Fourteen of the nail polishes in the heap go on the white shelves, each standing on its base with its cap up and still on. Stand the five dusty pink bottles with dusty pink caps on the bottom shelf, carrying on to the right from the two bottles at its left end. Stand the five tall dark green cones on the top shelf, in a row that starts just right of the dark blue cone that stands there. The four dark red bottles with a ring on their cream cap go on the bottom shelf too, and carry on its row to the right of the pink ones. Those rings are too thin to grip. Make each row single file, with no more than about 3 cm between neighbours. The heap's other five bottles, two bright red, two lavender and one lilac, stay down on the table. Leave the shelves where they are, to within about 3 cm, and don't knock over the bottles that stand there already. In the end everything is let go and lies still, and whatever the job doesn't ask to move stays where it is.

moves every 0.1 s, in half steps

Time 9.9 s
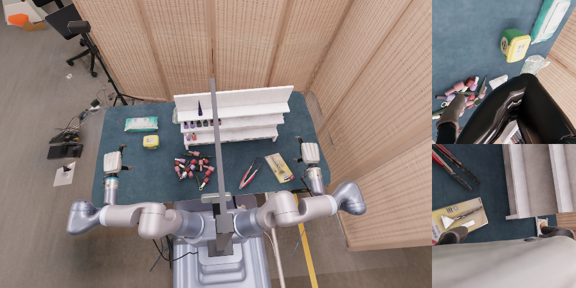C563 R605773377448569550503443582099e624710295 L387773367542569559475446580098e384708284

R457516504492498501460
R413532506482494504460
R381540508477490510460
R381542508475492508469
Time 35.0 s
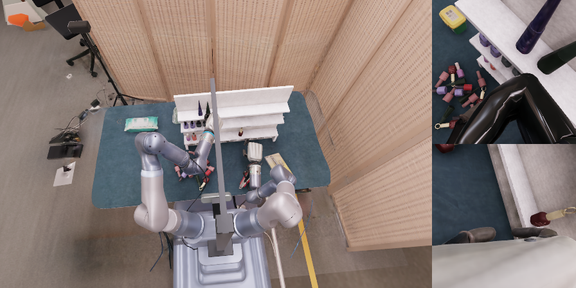C563 R542800393441560554518445582021e578747329 L494742397464583542564490576007e452667331

L592386523528518545496
L573402535526516543496
L552422545522514538496
L513460555514508523496
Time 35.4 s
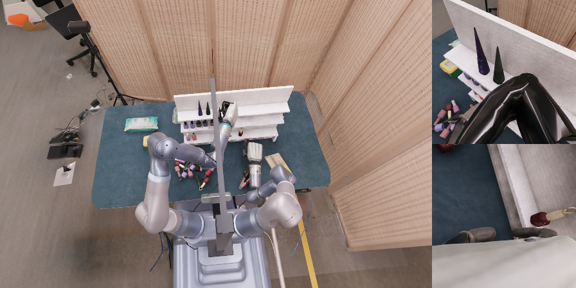C563 R542800393441560554518445582021e578747329 L506724404448562559574498567007e462662325

L488486559507504511496
L473508554
L478514542
L487520527
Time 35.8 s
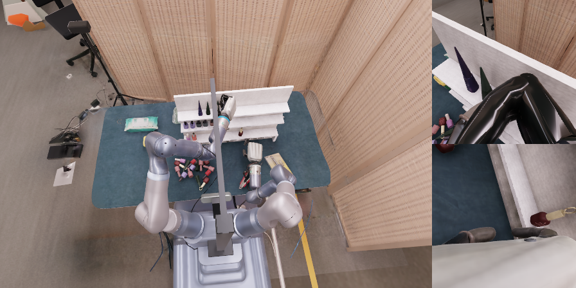C563 R542800393441560554518445582021e578747329 L503725413447559561575500566007e460664328

L490522517
L493520509
L493516507
L493506505
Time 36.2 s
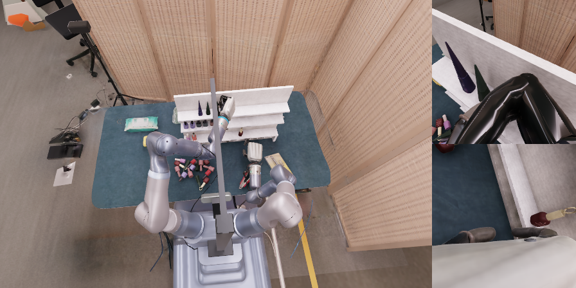C563 R542800393441560554518445582022e578747329 L503728415447559561575500566007e460666330

L496504504
L496504502
L496504502
L496504502
L496504502
L496504502
L496504500
L496504500
L498502500
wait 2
R483502490505488488509 L498502500498500500520
R466502483510478475509 L498502500498500500520
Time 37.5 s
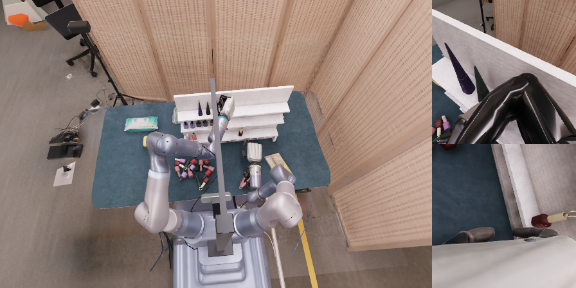C563 R541801392442563552511443581025e577747329 L502729415446559561575500566012e461667330

R448504475513468465506 L516502479498498498513
R440504472514464461500 L540492460502500496505
R438504472514462459500 L538506437502498480500
R438502472516462461500e493494507 L515520429502492464500
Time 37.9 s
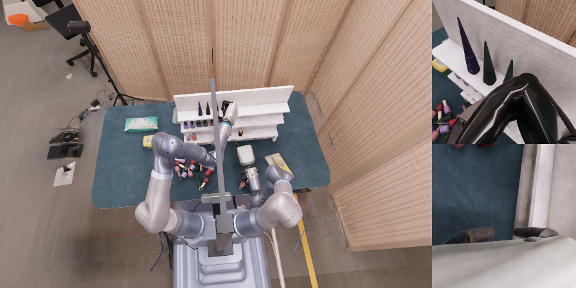C563 R530802386450574546474437574027e573747331 L506731406451565558572493569017e464668330

R438502472516462461500e497492508 L470532441502488454500
R442506472514462461500 L440540452503486446500
R442504472514462459500 L409548463503482446500
R440504472514462459500 L405552467501484446500
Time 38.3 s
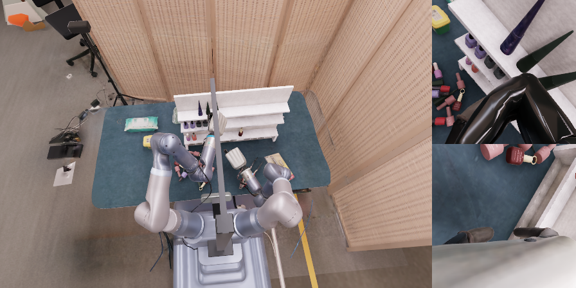C563 R519803381462582542439443556027e571744334 L494740397475580555556466575017e459677336

R438504472514462459500 L394558470501482446500
R440504472514462459500 L390560471501482446500
R440504472514462461500e471458529 L390562471501482448500
R440504472514462459500e467454529 L386562471501480448500
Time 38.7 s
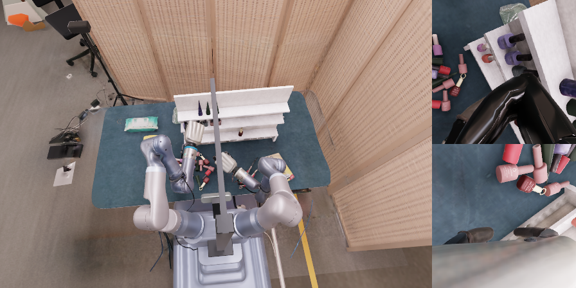C563 R507804375476587543413461531027e564736340 L473752391502584554528448580017e445695343

R442506472514464459500 L386562471501482446500
R440504472514462459500 L386564471499482446500
R448504477512466463500 L398556476500482454500
R454504481511470467500 L413546482502486462500e393562447
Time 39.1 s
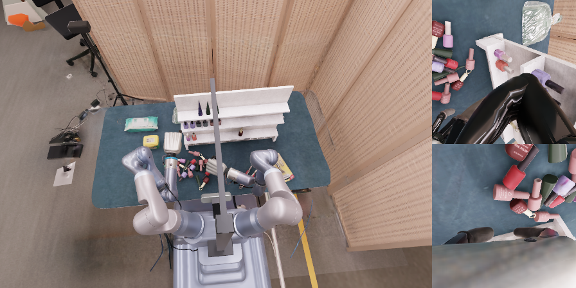C563 R496805370489588547401485506027e554726344 L454763386526579556499443582017e425713339

R475504490506484480500 L455524492502492478500e435532466
R492500497503496494500 L478506498500496496500
L502492504
L502494504
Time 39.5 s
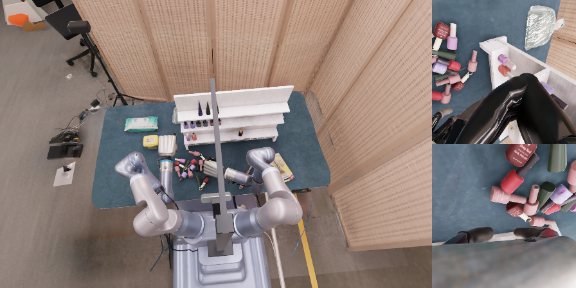C563 R494805369492587548400490501027e551723345 L449766385529578556494443582017e418716335

L502494504
L502494504
L500494504
L500496502
hold
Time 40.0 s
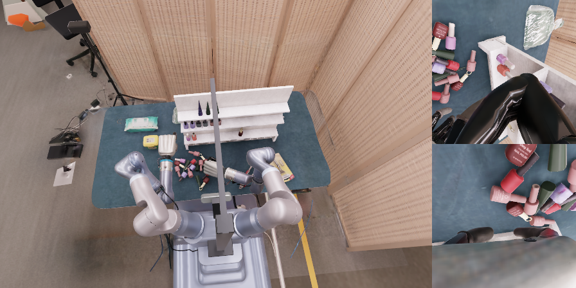C563 R494805369492587549400490501027e550723345 L449765385529577557494443582018e417716335

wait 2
R476506482503490490500
R451512465506480478500
R455508467504484482500
R457510472506484482500
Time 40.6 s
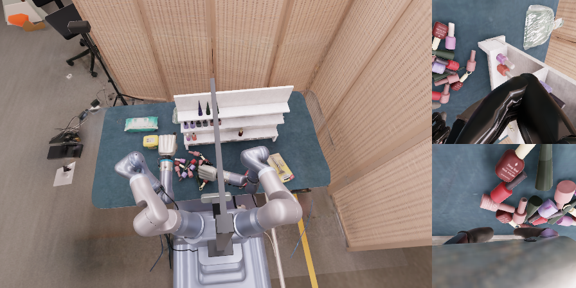C563 R487807365497586551400502492027e543720344 L449765385529577557494442582018e417716335

R449516465508480477500
R459510470506484484500
R465514472506484484500
R461524472508482477500
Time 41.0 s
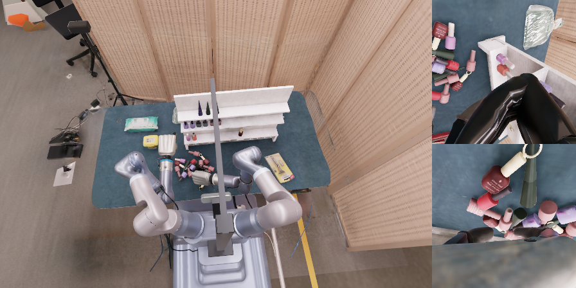C563 R479810359502583556403516480027e535717341 L449765385529577557494442582018e417716335

R466516477504486484500
R477520486503490488500
R481530490505490488500
R483524488503492490500e494510495
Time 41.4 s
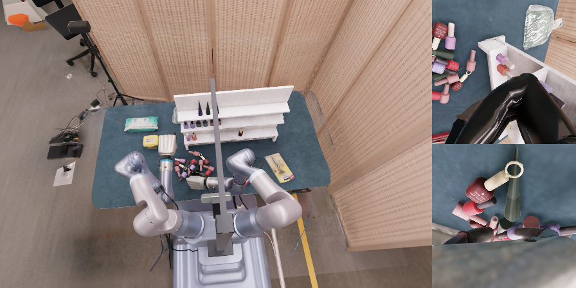C563 R474815355506581558407525474027e529716338 L449765385529577557494442582018e417716335

R492522495501494494500e508514501
R498524500
R500522500502498498500
R500522496
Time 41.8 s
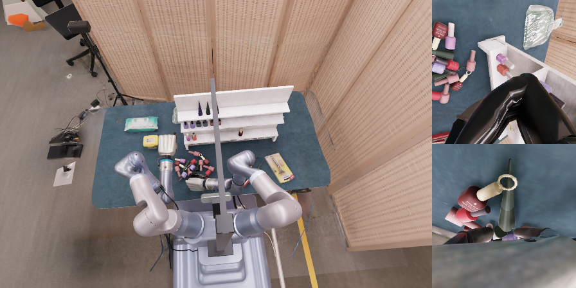C563 R474819355506581559408527472027e530720338 L449765385529577557494442582018e417716335

R500518500
R502518500
R502512500e516510506
R500510500e519510508
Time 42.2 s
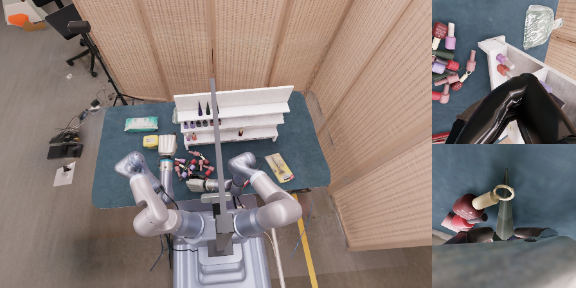C563 R474822355506581559408527472027e531723338 L449765385529577557494442582018e417716335

R500512502
R500510504
R500508498500500500470
R500504498500500498470
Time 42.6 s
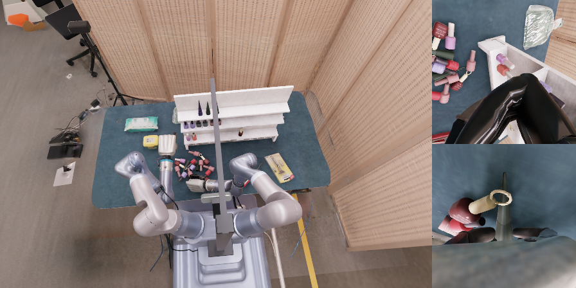C563 R474824355506581559408527472022e532724338 L449765385529577557494442582018e417716335

R500502500500500498481
R500502500498498500481
R502500500498498500481
hold
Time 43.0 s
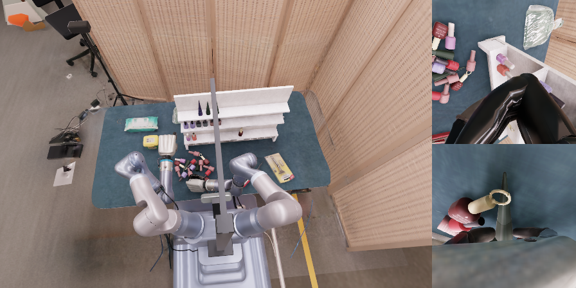C563 R473824355506581559408527471022e532724338 L449765385529577557494442582018e417716335

hold
hold
hold
hold
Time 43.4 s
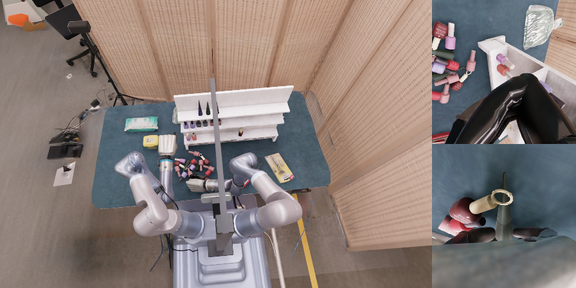C563 R474824355506581559408527472022e532724338 L449765385529577557494442582018e417716335

hold
R500492500
R500482500502502500490
R496470502
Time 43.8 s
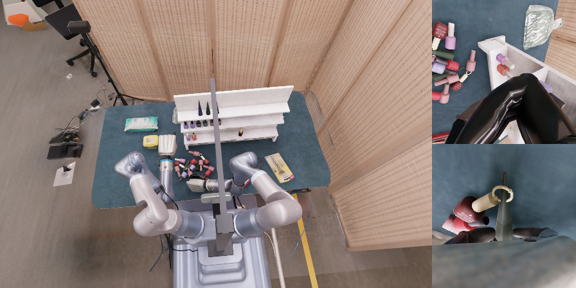C563 R475822355507581559408528472022e532722339 L449765385529577557494442582018e417716335

R494462501
R493454505
R494450503e509458515
R495438508497508506490e514454517
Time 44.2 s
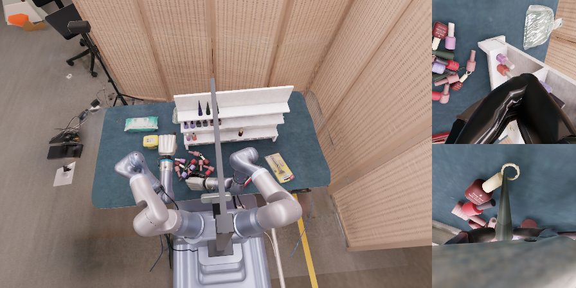C563 R475814355507581558408528473022e533715341 L449765385529577557494442582018e417716335

R501434510493514509490
R508424523490530519490
R515418532485542527490
R524422543479550530490
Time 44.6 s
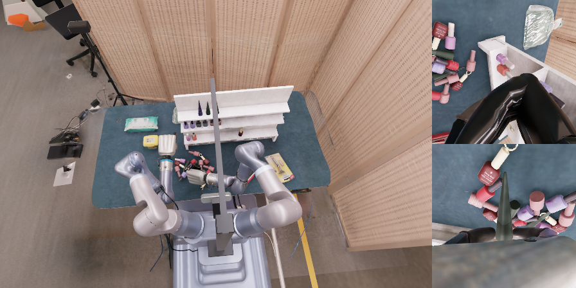C563 R477800358508587548401514492022e538707344 L449765385529577557494442582018e417716335

R527428549479552532490
R531434551479552532490
R533436549479552534490
R535436554479550534490
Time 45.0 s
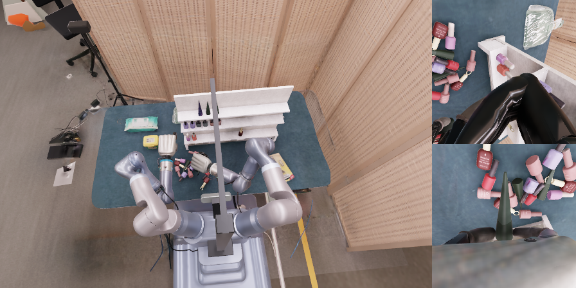C563 R484787367502595530404493527022e548704347 L449765385529577557494442582018e417716335

R537438552479550534490
R539438554481550534490
R537440552480550536490
R539440552480550536490
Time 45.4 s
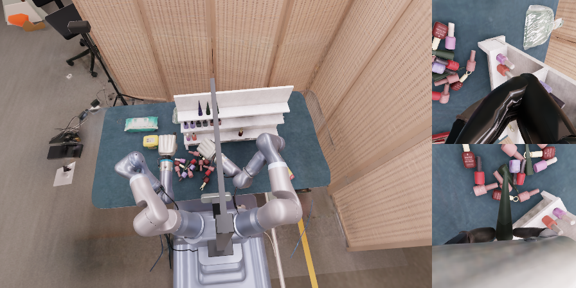C563 R491776377486598517423478560022e558701348 L449765385529577557494442582018e417716335

R539440550480550536490
R540442546482550536490
R538444542485552535490
R537448538489552535490
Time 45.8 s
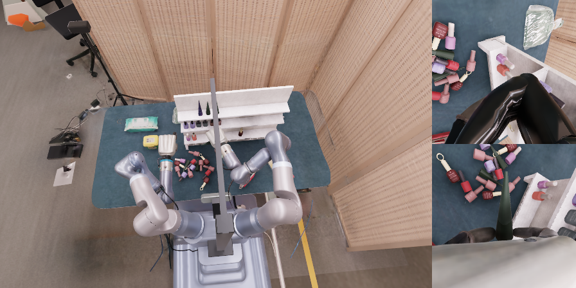C563 R498765385466593513455472585022e563700348 L449765385529577557494442582018e417716335

R535448534491552535490
R536456526493552535490
R534456523495554536490
R534460519497554536490
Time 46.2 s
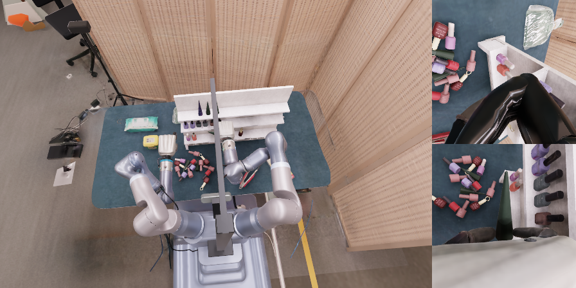C563 R505756391450583524497470595022e561704348 L449765385529577557494442582018e417716335

R532458517498552536490
R532460517498552536490
R530458517500552536490
R530460517500552536490
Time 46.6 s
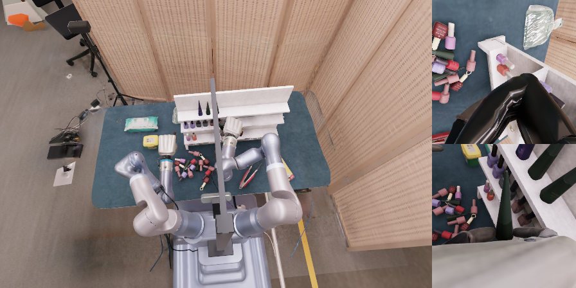C563 R511748395442568544539476589022e555706348 L449765385529577557494442582018e417716335

R530460517501552534490e454430494
R530458523501552530490
R526458525501552530490
R517462532501552532490e461464486
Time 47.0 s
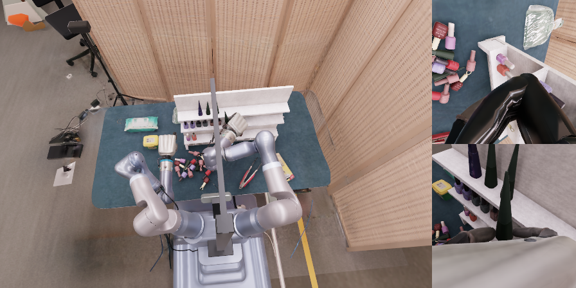C563 R516740400448554566574489567022e546697346 L449765385529577557494442582018e417716335

R510462539501550530490
R495474550502532520490
R484488557501518512490
R481502550499506506490e467492487
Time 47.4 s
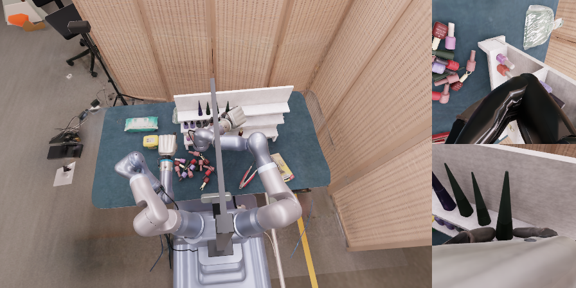C563 R515736410456547577587500550022e539694343 L449765385529577557494442582018e417716335

R484510541e473496489
R490518523
R495522514
R497520506
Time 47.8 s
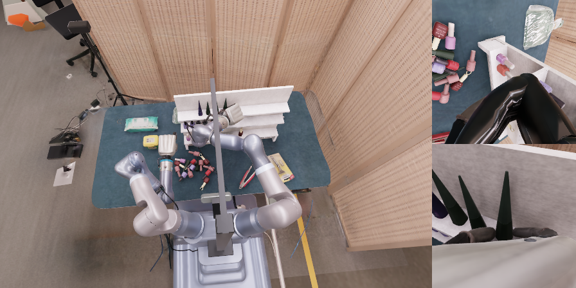C563 R513739415455547576586500550022e536694342 L449765385529577557494442582018e417716335

R500516504
R504510502
R504506500
R504500500
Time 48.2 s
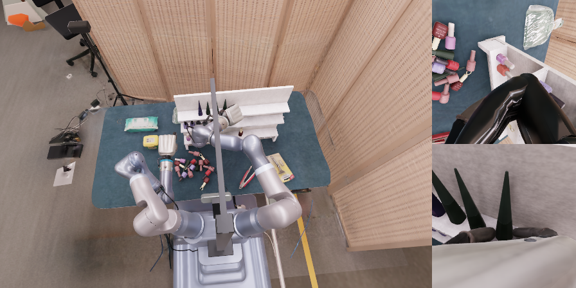C563 R513741416455547576586500550022e535696342 L449765385529577557494442582018e417716335

hold
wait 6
R500500498500500500517
R500500498500500500517
R500500500500500500514
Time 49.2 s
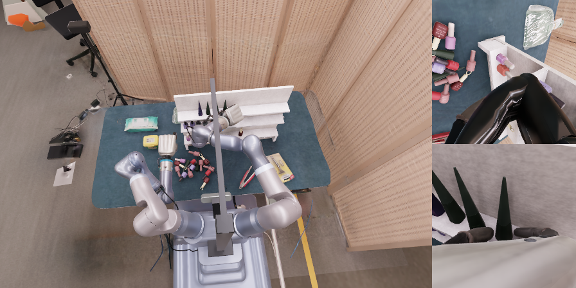C563 R513741416456547576587500550028e535696342 L449765385529577557494442582018e417716335

R500500500500500500505
hold
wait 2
R512500477
R527500454500498498500
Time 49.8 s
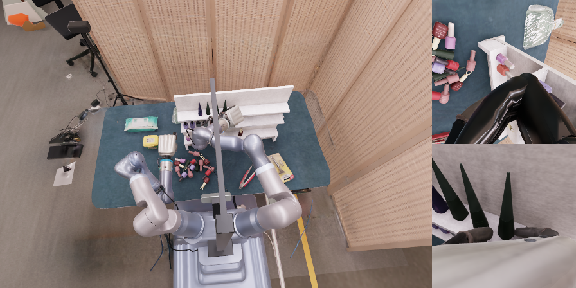C563 R514741412455546576586500551029e537695343 L449765385529577557494442582018e417716335

R535506433499486488500
R532510421500472480500
R519530433501460474500e541480508
R507548452501454470500e526480503
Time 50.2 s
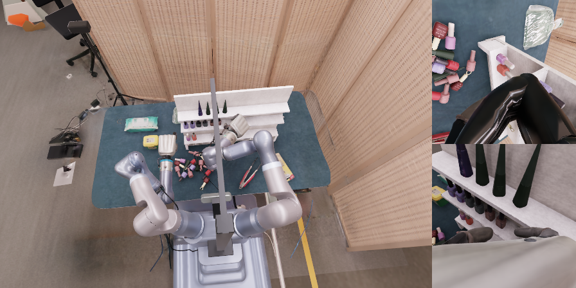C563 R518745399446553566572488569029e546693346 L449765385529577557494442582018e417716335

R491564467497450468500
R482568478499448470500
R477570488497448472500
R475574490493450471500e510500501
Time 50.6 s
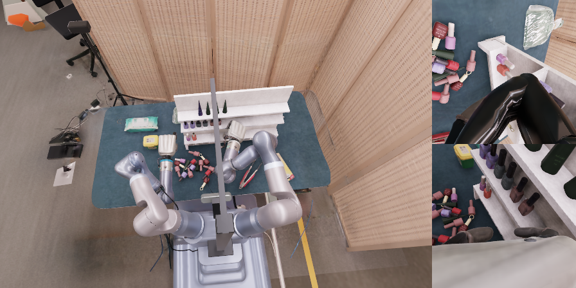C563 R514759394439567542538478590029e549694346 L449765385529577557494442582018e417716335

R473570491493450471500e508496501
R471568489495448471500
R468570477497450472500
R469574465501450468500
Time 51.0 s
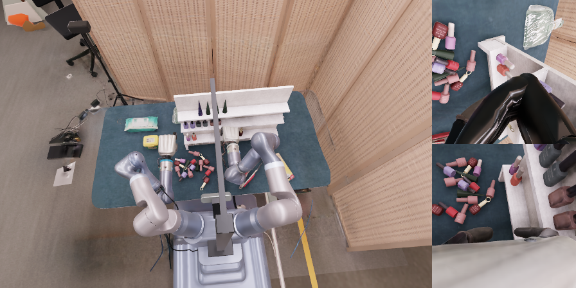C563 R508773391444580519500476597029e549696347 L449765385529577557494442582018e417716335

R464578452503448468500
R465578446503448468500
R465578444503450468500
R465576444505450468500
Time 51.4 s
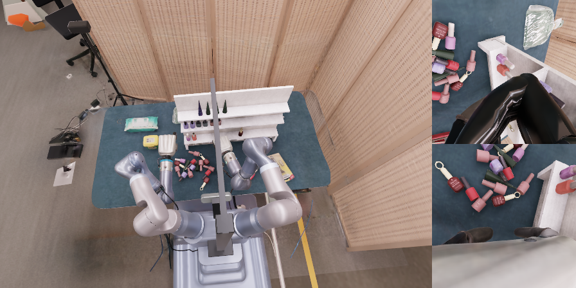C563 R501789380459591504461479590029e543703346 L449765385529577557494442582018e417716335

R463576442505448468500
R466578440503448468500e471536489
R469570447503454472500e477530490
R474560453502460478500
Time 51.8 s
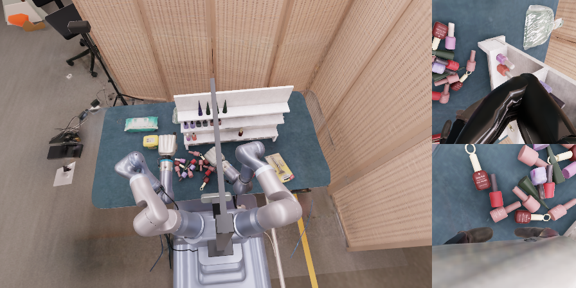C563 R495803370479598496430488570029e538709344 L449765385529577557494442582018e417716335

R486534475501478488500
R495510491500492496500
hold
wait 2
R486504477501488492500
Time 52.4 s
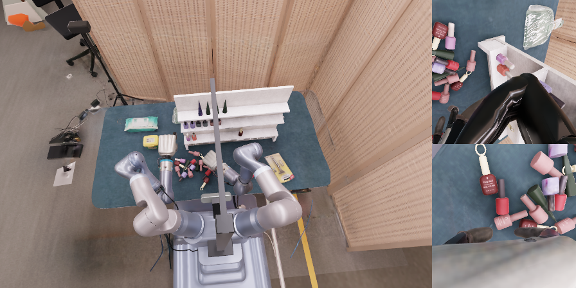C563 R494806367484599495424491564029e535710342 L449765385529577557494442582018e417716335

R473510449502474484500
R467516430500468480500
R468516433500468480500
R470520437498470482500
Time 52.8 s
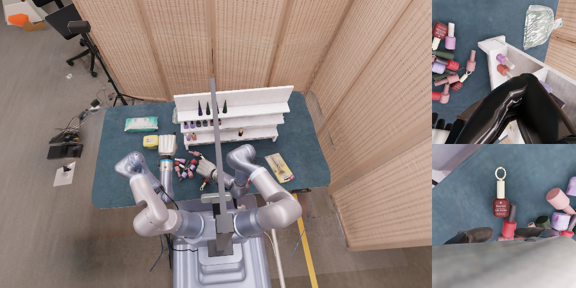C563 R488809355499600494412502547029e528708339 L449765385529577557494442582018e417716335

R472524439498470482500
R477534451500474484500
R481538466499480488500
R490534475499486490500
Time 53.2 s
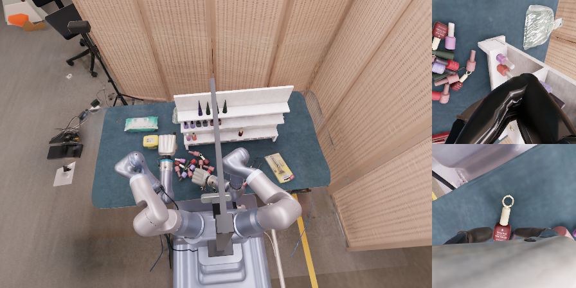C563 R483815346510599494406512532029e522709335 L449765385529577557494442582018e417716335

R495530485501490494500
R499528494e508524503
R502526498e513524507
R502522496
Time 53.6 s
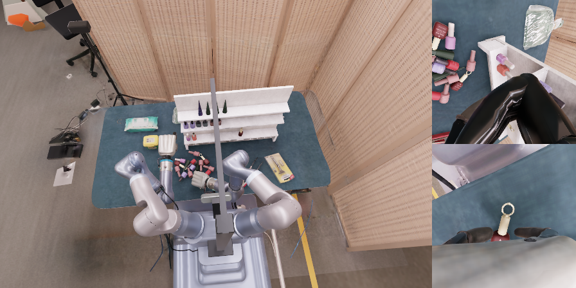C563 R483820345512599495405513529029e523713335 L449765385529577557494442582018e417716335

R500514496498500498500
R500514498
R500514500
R500516498e514518505
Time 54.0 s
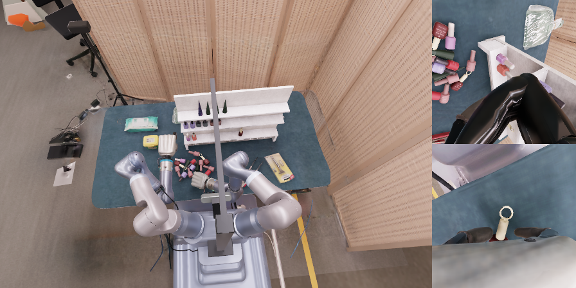C563 R483823345513599495405514529029e523715335 L449765385529577557494442582018e417716335

R502516498e515518508
R500510498498500502468
R500504498500500500468
R502502498500500500490
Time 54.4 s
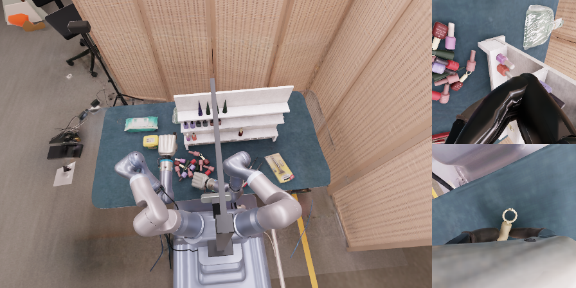C563 R483824345513599494405514528011e525716335 L449765385529577557494442582019e417716335

R500502498500500500492
R500502498500500500492
R500502498500500500492
hold
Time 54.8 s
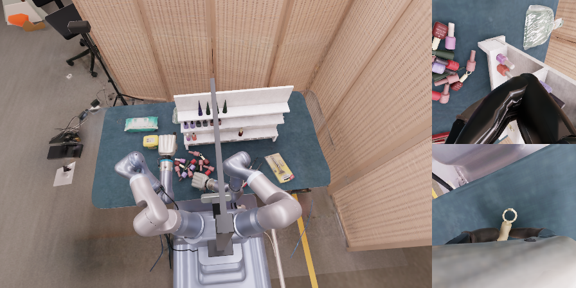C563 R483824345513599495405514528011e525716336 L449765385529577557494442582019e417716335

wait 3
R502472498498502502492
R502444498
R510418523500514518492
R524410539501526532492
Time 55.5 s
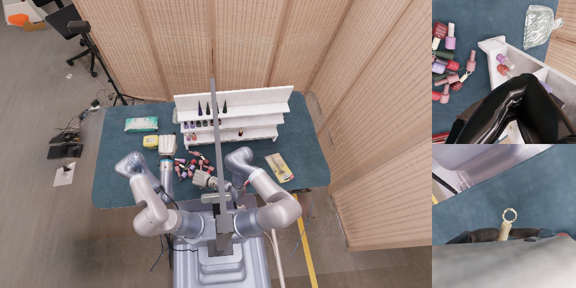C563 R485814346505600492406508534011e529711339 L449765385529577557494442582019e417716335

R549432551500536542492
R557450558501538548492
R569468559502542546492
R567474555502542546492e604574508
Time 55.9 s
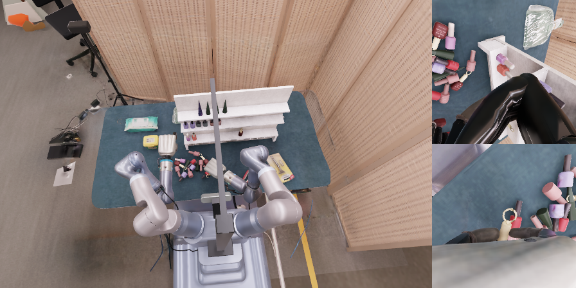C563 R497804357471596495422479558011e546720344 L449765385529577557494442582019e417716335

R569478553502542546492e603574496
R573480555502542546492
R575482556503542547492
R577482556504542545492
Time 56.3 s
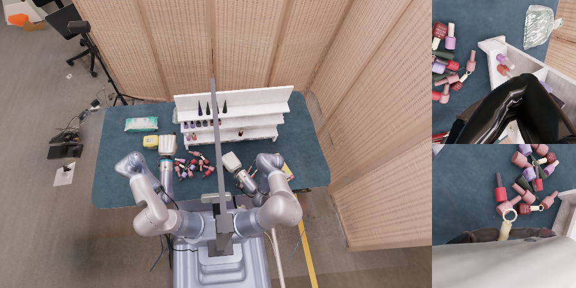C563 R511801368441580509453457577011e564734341 L449765385529577557494442582019e417716335

R577482554502542544492
R577480556503542547492e579548455
R577482556504542545492e573546449
R579484556502544544492
